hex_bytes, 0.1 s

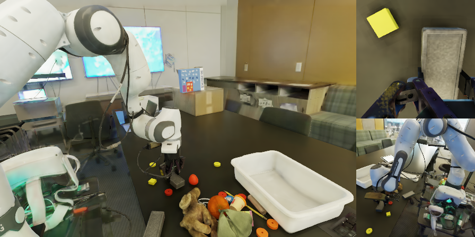R -55 521 719, -4 100 -1, 79 4 62, 44. Camera 552, -2 30 95, 100 6 0

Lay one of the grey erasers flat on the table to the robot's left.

80280380D7F87F5805F50
